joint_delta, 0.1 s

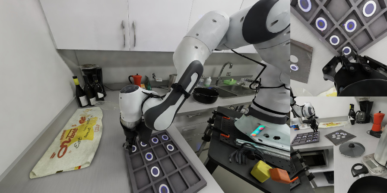R joints 31 53 9 -93 -14 145 33, 522 431 32, 1 0 -100, -25 97 0, 36. Camera 299 654 498, 49 -74 -46, -83 -56 2

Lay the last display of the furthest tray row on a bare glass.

R498497502494502499499499
